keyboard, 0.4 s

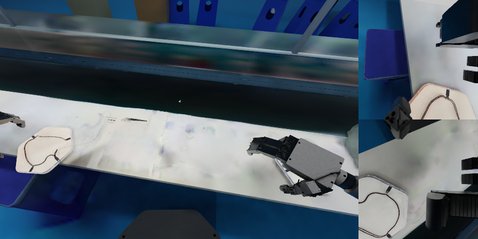R 335 501 142, -7 100 4, 32 6 -95, 121, tips -62 -29 152, -100 -166 147, -76 -186 143, -6 -90 64. L -726 553 261, -6 99 -11, -21 9 97, 124, tips -62 49 146, -92 188 127, -71 216 121, -11 105 32. Camera 623, 1 83 56, 100 -1 0

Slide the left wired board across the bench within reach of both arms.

R> z3 L> d4 f32 s1 x1
